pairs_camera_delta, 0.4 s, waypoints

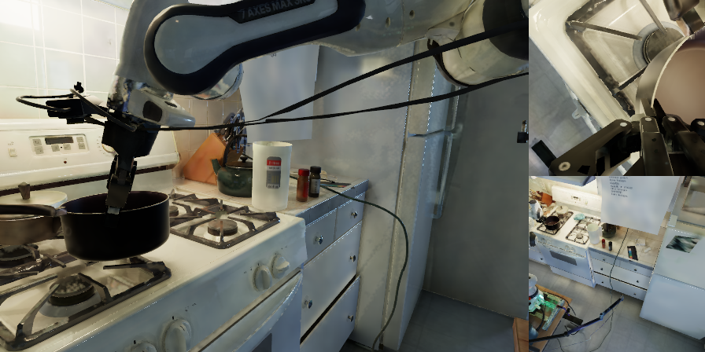R -244 68 530, -29 94 15, -34 -25 91, 4. Camera 317, 5 -98 -20

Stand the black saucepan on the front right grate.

position x=+87 y=-47 z=+152 rotation rx=+2.9 ry=-0.9 rz=+1.9 grip=-4
